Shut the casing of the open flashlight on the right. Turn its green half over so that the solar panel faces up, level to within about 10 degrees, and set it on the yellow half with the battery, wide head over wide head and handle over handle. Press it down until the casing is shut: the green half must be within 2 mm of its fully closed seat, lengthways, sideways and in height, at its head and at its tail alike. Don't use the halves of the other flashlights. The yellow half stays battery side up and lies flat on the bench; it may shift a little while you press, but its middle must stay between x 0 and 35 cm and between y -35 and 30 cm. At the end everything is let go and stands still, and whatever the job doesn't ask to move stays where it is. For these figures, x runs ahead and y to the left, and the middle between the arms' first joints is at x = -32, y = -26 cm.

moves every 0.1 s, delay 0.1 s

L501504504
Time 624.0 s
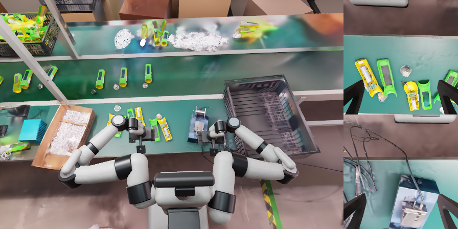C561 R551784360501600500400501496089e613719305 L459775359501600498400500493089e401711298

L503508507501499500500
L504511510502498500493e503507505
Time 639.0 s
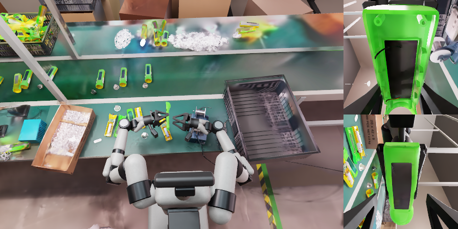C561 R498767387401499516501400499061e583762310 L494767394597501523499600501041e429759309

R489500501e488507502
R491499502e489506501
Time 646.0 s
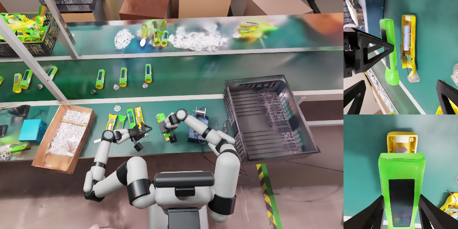C561 R489809394488597523407497463040e564744338 L462797383573558535442580488086e412751289

R499506498 L497501502
R500506498499500499490 L497500502500499502500
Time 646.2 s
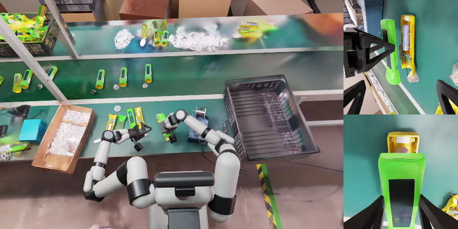C561 R489810395488597523407498462040e563744338 L461797383573559535441580488086e412751289

R501506498 L497500502
R500506498 L498500501
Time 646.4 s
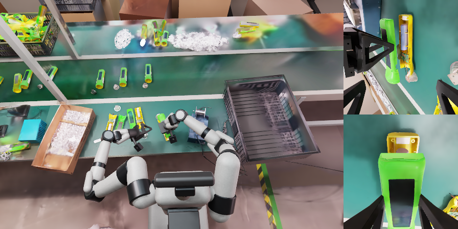C561 R489811395489597523407498463040e562745338 L461798383572560535440579488086e412751289

R500506498
R500507497 L498499501
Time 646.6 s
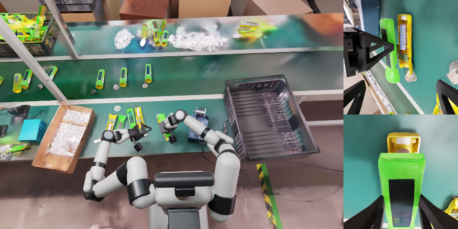C561 R489812395489597523407498463040e562745338 L461798383572560535440579488086e412751289

R501507497 L498499502
R500507497 L498500501
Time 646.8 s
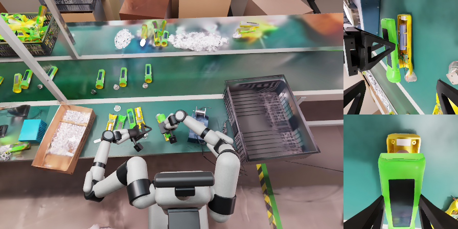C561 R489813395489597523407498463040e562745338 L461798383572560535440579488086e412751289

R500506498 L499500501501500501500
R500506498
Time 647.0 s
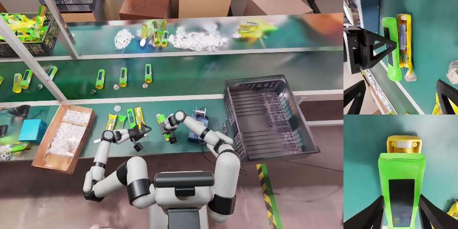C561 R489814395489597523407499463040e562745338 L461798383571560535440579488086e412751289

R500504498
R500503497
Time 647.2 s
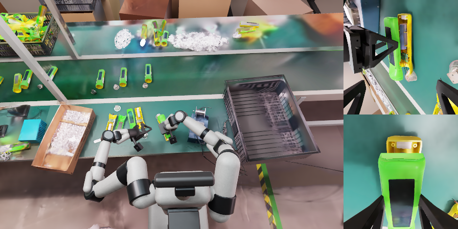C561 R489814395489597523407498462040e561746338 L461798383571560536439579488086e412751289

R500502498
R500502498
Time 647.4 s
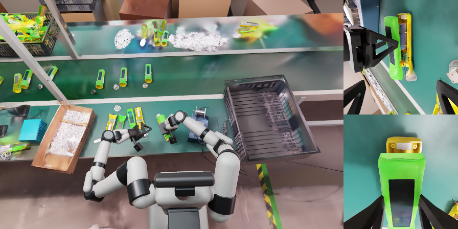C561 R489815395489597522407498462040e561746338 L461798383571561536439578488086e412751289

R500502498
R500502498
R500502498
R500501499
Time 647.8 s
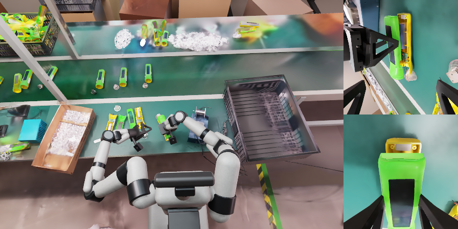C561 R489815394489597522407498462040e561746338 L461798383571561536439578488086e412751289

hold
hold
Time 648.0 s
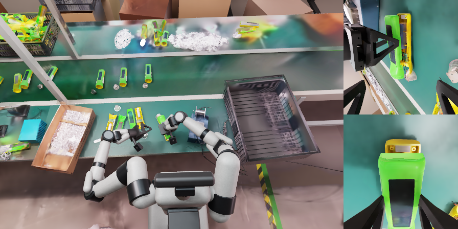C561 R489815394489597522407498462040e561746338 L461798383571561536439578488086e412751289

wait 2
R500502500
R500504500
R500505499499501500490
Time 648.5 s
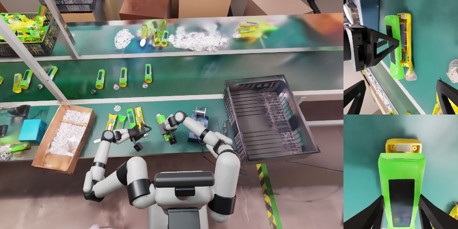C561 R489816394490597523407499462040e561746338 L461798383571561536439578488086e412751289

R499504499
R499503499
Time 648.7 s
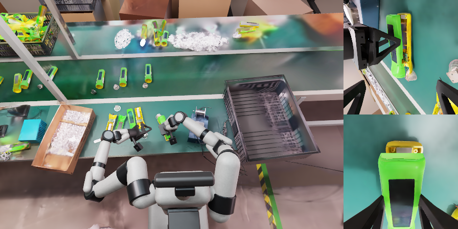C561 R489817394490597522407499463040e561746338 L461798383571561536439578488086e412751289

R499503500
R499504500
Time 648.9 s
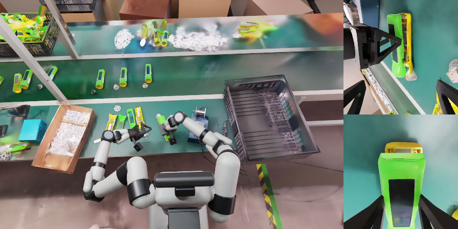C561 R489817394490597522407499463040e560747338 L461798383571561536439578488086e412751289

R500504500
R500504499
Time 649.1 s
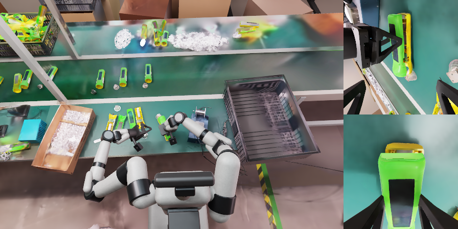C561 R489818394491597522407500463040e560747337 L461798383571561536439578488086e412751289

R500504499
R500504499
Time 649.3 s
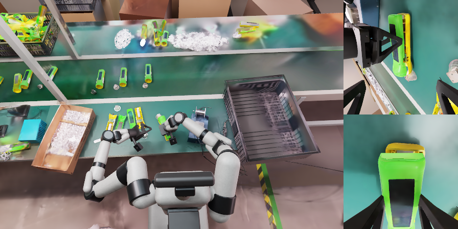C561 R489818394490597522407499462040e560747337 L461798383571561536439578488086e412751289

R501502500
R502502500
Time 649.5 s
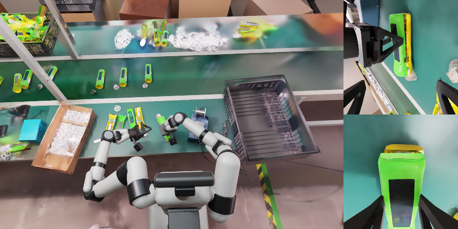C561 R489818394490597522407499462040e560747337 L461798383571561536439578488086e412751289

R502502500
R502502500
R502502500
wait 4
R501501500
R500502499
R500503499
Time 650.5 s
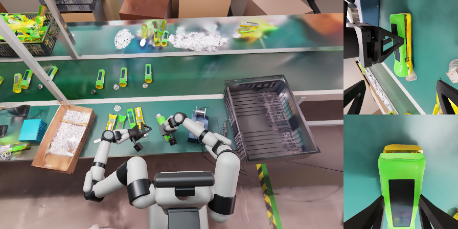C561 R489819394489597522407498463040e560747337 L461798383571561536439578488086e412751289

R500504499
R501503499
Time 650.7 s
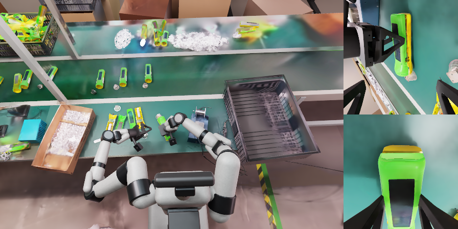C561 R489820394489597522407498463040e560747337 L461798383571561536439578488086e412751289

R499501499
R499502499
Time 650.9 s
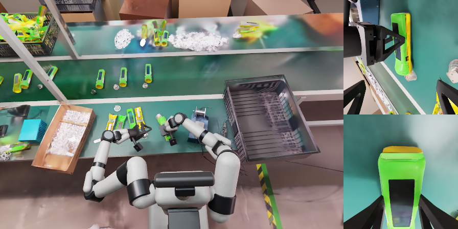C561 R489820394490597522407499463040e560748337 L461798383571561536439578488086e412751289

R499502499
R500502498
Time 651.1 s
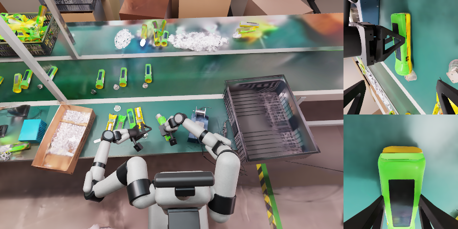C561 R489820394489597522407498463040e560748337 L461798383571561536439578488086e412751289

R500502498
R499501498
R498501498
R498501498
R499501498
R499502498
R498501498
R499501498
R499502498
R499501498
R499501498
R499501499500500500520
R500500500500500500520
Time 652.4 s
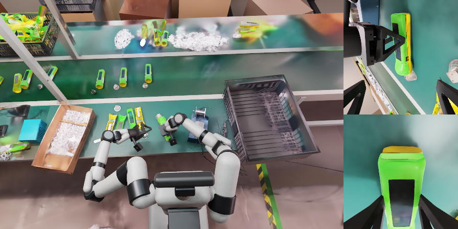C561 R489820394489597522407498463041e560748337 L461798383571561536439578488086e412751289

R500496500500500500518
R499489500
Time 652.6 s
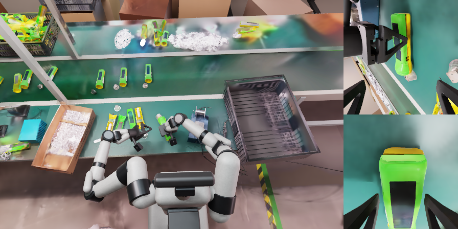C561 R490820394490597522407499463057e560748337 L461798383571561536439578488086e412751289

R500485499500499500505
R499483499501499500505
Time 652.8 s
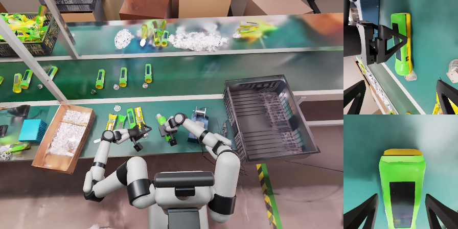C561 R490819393490597521407498463059e560747337 L461798383571561536439578488086e412751289

R500481499
R501481499
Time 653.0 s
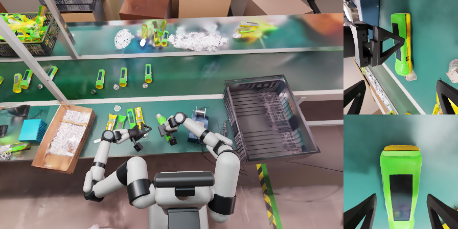C561 R489816393490597522407498463062e562747337 L461798383571561536439578488086e412751289

R501485499
R501485499500499500509
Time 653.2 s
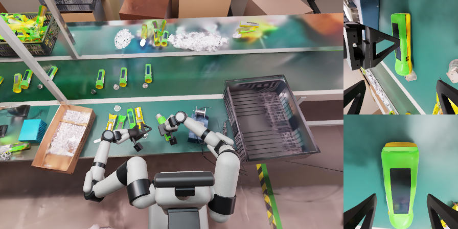C561 R490814393490597522407499463062e563746337 L461798383571561536439578488086e412751289

R501483497500499500509
R501482497500499500505
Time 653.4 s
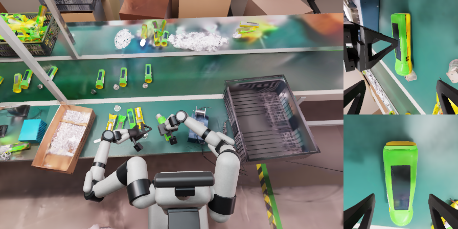C561 R490811392490597522407498463068e564745337 L461798383571561536439578488086e412751289

R501482496
R502485497
